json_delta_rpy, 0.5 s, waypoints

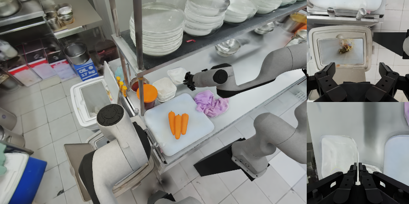R 553 -221 183, 60 -5 -80, -79 7 -61, 3. L 332 309 296, -1 0 -100, -100 -2 1, 85. Camera 149 305 946, 43 -28 -86, -52 -85 2

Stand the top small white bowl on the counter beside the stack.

{"right": {"position": {"x": -4.1, "y": -223.5, "z": -41.1}, "rotation": {"roll": -0.1, "pitch": 0.3, "yaw": -2.5}, "grip": 0.00}}
